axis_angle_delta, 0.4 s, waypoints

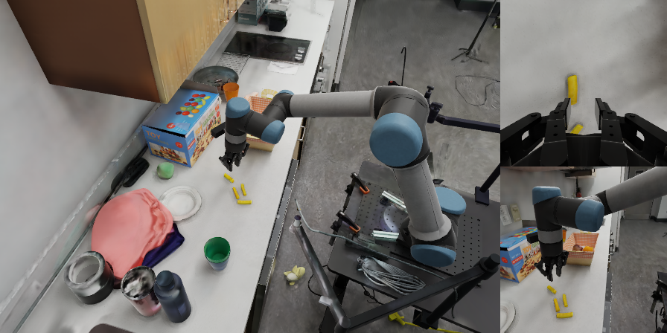R 691 227 271, 11 0 -99, -17 -98 -1, 30. Camera 141 890 1188, 39 -55 -73, -81 -58 0

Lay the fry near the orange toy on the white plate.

position: 0.8 1.7 -1.1; rotation: -0.69 0.53 -0.49 1.3; gripper: 3.0
